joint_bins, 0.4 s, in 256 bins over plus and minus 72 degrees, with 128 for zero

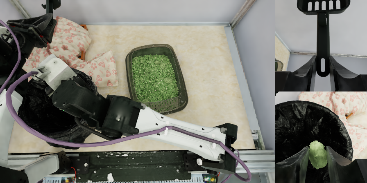R joints 74 112 117 -28 24 7, 231 207 316, 63 69 -37, 74 -67 2, 31. L joints 9 77 65 11 24 -93, 447 271 370, 97 -26 -2, 3 4 100, 21. Camera 39 3 789, 35 -2 -94, -2 -100 1

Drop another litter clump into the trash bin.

128 128 128 129 129 127 0 128 128 128 128 128 128 0
